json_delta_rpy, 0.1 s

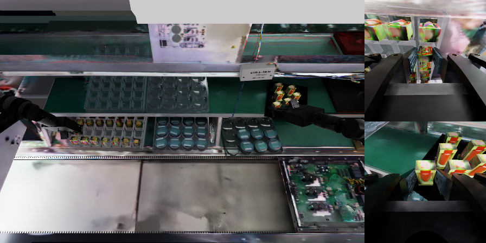R 633 -458 212, 69 25 -68, 34 -94 0, 37. L 601 440 57, 32 1 -95, -3 100 0, 31. Camera 58 -63 1016, 53 0 -85, 0 -100 0

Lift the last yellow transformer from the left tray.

{"right": {"grip": 0.54}, "left": {"position": {"x": 0.2, "y": -0.3, "z": 0.5}, "grip": 0.34}}
